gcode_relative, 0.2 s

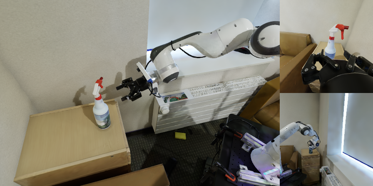R 771 113 220, 58 79 -20, 80 -60 -1, 85. Camera 387 560 822, 35 -61 -71, -86 -51 1

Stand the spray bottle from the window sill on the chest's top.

M2
